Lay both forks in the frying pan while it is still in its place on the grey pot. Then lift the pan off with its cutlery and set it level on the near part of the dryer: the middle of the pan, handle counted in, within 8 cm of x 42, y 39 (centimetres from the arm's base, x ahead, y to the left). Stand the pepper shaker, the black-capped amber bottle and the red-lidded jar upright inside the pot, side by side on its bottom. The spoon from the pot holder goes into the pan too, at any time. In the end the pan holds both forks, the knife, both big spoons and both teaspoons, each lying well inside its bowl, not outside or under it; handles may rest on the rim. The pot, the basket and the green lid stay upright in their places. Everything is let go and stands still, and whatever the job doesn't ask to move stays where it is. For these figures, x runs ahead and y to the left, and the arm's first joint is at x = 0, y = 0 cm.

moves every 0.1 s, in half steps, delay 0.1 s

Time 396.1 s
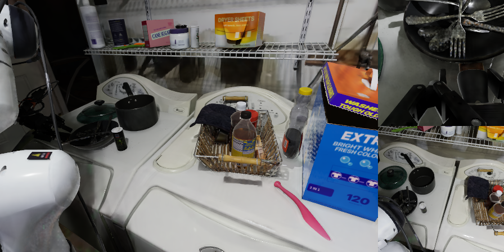C530 R364608435573567514505516401054e393499361

R500512491
R498510495
R498508499
R497506501
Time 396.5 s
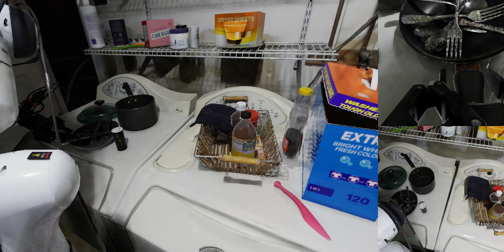C530 R364609434573567513505514401054e393499361

R497506501
R497504503
R497502503
hold
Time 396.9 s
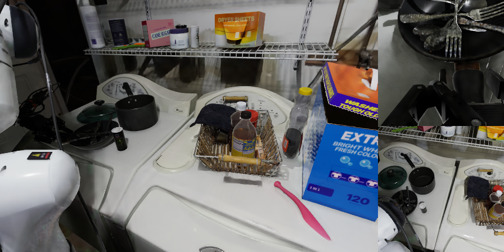C530 R364610434573567513504514401054e393499362

hold
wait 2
R492474499
R484448497
R496424494
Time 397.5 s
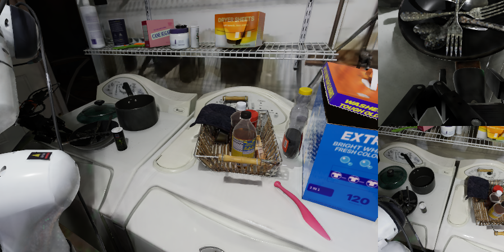C530 R363609434572568513505514401054e393499361

R511402490
R543400482502506505511
R568406475504508515511
R593426469505510522508
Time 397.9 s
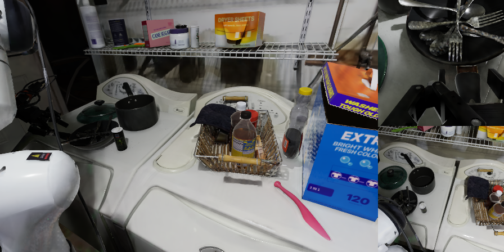C530 R363600434570571512503514401060e396494357

R604442468507510529500
R610458464508512532500
R610466459509512535500
R609472457507514538500
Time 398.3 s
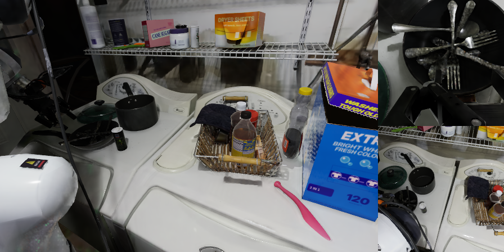C530 R375593432557581508493514401065e406483346

R607474456507514538500
R606474458506516540500
R606474459506516540500
R603474460504518539500
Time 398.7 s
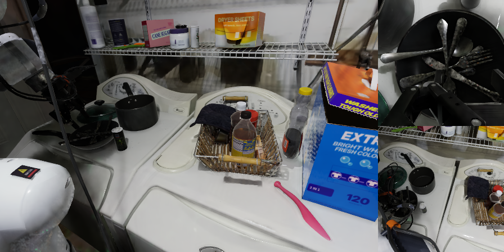C530 R390591429538592504481512403065e412475330

R600474461504518539500
R596476462503516537500
R588478465502514534500
R561484470503508523500
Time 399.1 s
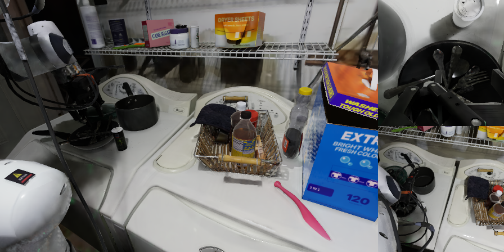C530 R405589425518598501469507405065e414472319

R551486474501506518500
R541490477500504515500
R538490478500504515500
R537490481501504513500
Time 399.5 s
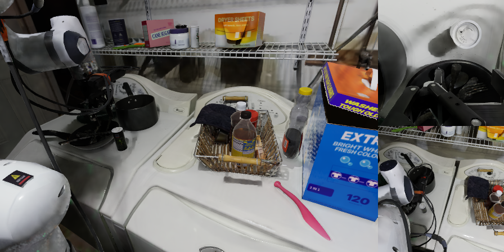C530 R414587422507600500463503407065e415471314

R525492483500502509500
R520492485
R514492484
R514492484500498504500
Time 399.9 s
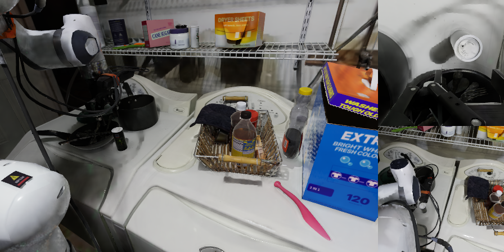C530 R419587422503600500461501408065e416471312

R516492483
R518492484
R520492485499500502500
R514492484
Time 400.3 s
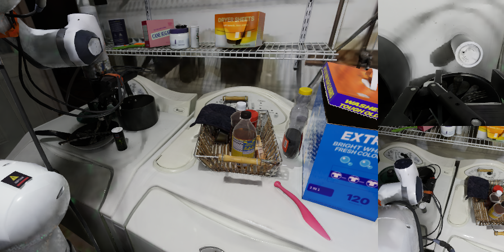C530 R421587421501600500461501408065e417471312

R507492485
R500492485
R498492486
R498492486
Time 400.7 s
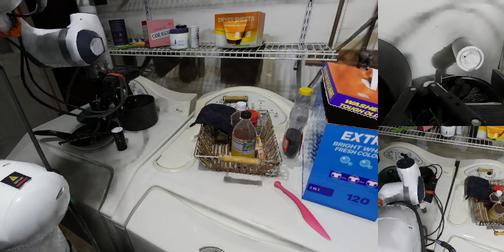C530 R423587421501600500460501408065e417471311

R499494487
R499494488
R498496490
R498498495
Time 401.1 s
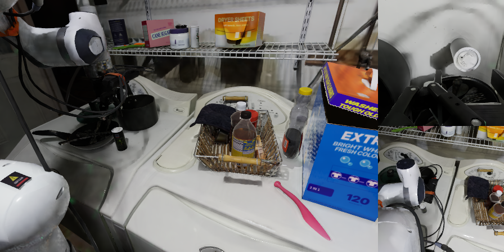C530 R423586420501600501461501408065e416471310

hold
hold
R497502503
R497502503
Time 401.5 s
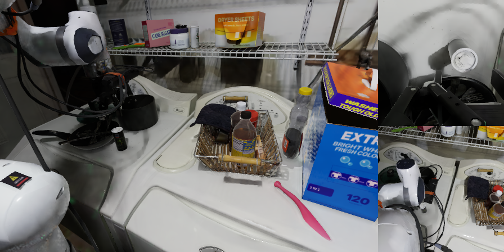C530 R423585419501600500461500408065e416471309

R498502504
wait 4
R505520498
R510538493
R512556492
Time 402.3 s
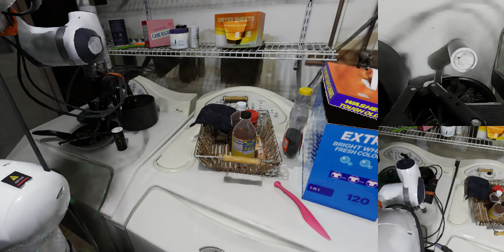C530 R423586418501600499461500408065e416471310

R513566495
R510560502
R508550506
R507538510
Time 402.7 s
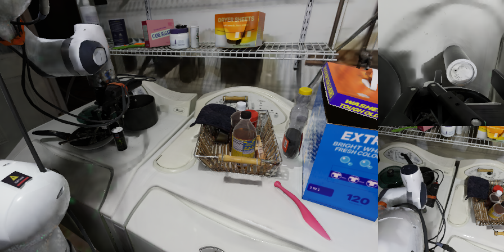C530 R423594416500600497460498408065e417471313

R508530512505498498500
R508520512505498498500
R509514510505498498500
R509510510505498498500
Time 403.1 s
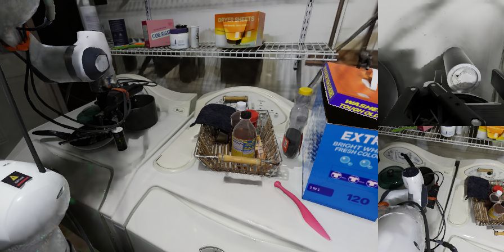C530 R423598416499600497460497408065e418472315

R509506510507498499500
R509506510507498499460
R507506510505498498460
R506506507505498498460
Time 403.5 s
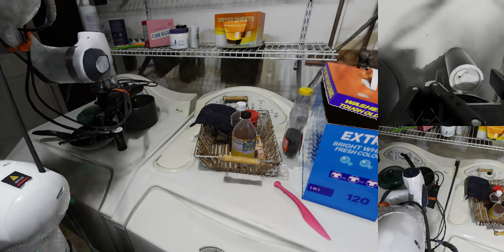C530 R424598417499600498460498408057e418472315

R505504504503498499460
R504502502501500498460
R504502500501500498460
R504502500501500498460
